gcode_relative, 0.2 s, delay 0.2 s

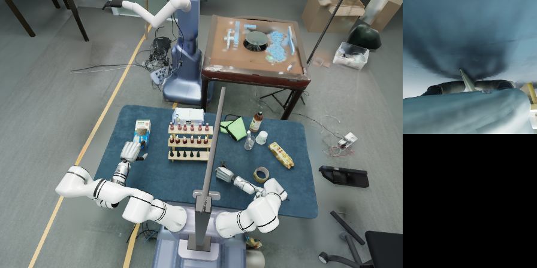R 398 -117 10, 70 -3 -71, 8 100 3, 13, tips -2 103 115, -12 121 140, -19 82 91, -37 86 78, -52 84 64. L 324 334 303, 46 -40 -79, 89 23 40, 27, tips -30 93 118, -27 116 153, -7 83 92, 3 93 75, 22 92 73. Camera -185 -1 1327, 54 4 -84, 10 -99 2

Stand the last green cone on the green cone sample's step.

T1 G91 G1 X-0.2 Y-0.2 Z-0.4 A-0.3 B-0.5 C-0.1 S0.0
T2 G91 G1 X0.0 Y0.0 Z0.0 A0.0 B0.0 C0.0 S30.6
